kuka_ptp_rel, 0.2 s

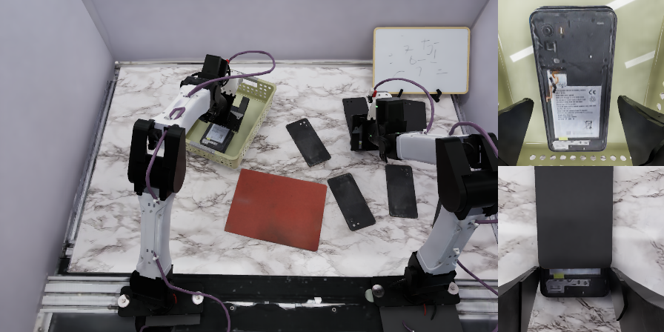R joints 6 106 53 8 3 2, 431 -268 21, 70 2 -72, 3 -100 1, 75. L joints -16 129 104 -39 5 7, 492 158 51, 41 -19 -89, -42 -91 0, 91. Camera -155 76 940, 49 0 -87, -3 -100 -2

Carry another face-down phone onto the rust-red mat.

R: GRIP(61.2)
L: PTP_REL {A1 -0.09, A2 0.01, A3 0.54, A4 -0.62, A5 -0.37, A6 0.08}
L: GRIP(92.4)
